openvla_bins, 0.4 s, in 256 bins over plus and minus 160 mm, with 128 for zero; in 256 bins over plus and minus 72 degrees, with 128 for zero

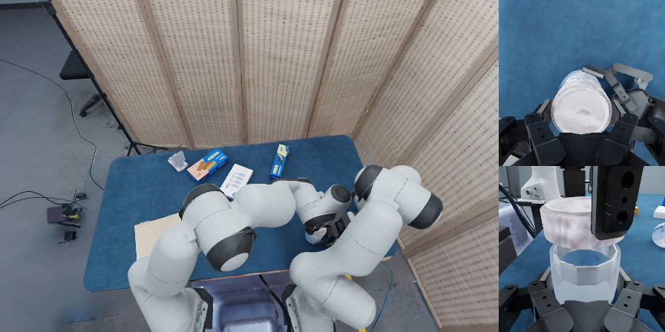R 298 315 1159, -94 30 13, -18 -81 55, 70. L 296 269 1093, 0 55 84, 88 -40 27, 68. Camera 1163, -1 -56 -83

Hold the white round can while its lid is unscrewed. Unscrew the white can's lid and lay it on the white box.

128 128 128 128 128 128 90 128 128 128 128 128 128 83
